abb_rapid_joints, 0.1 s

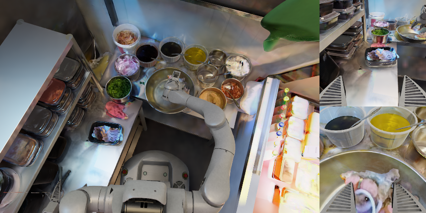R joints 33 -19 -119 -71 141 3 -53, 719 -125 92, 59 -16 -79, -26 -96 1, 80. L joints 170 -13 -36 -135 -40 -34 -44, 39 386 278, 82 -7 -57, -9 -100 0, 119. Camera 53 -45 1407, 34 2 -94, 5 -100 0
T_ROB_R: MoveAbsJ [32.7,-18.7,-118.6,-70.8,140.5,3.3,-52.6], vmax, fine, tool0;
T_ROB_R: g_MoveTo 79.7;
T_ROB_L: MoveAbsJ [170.2,-13.1,-36.1,-134.6,-40.2,-33.7,-44.4], vmax, fine, tool0;
T_ROB_L: g_MoveTo 118.6;

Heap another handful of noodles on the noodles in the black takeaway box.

T_ROB_R: MoveAbsJ [32.8,-18.8,-118.4,-71.0,140.6,3.7,-52.6], vmax, fine, tool0;
T_ROB_R: g_MoveTo 78.1;
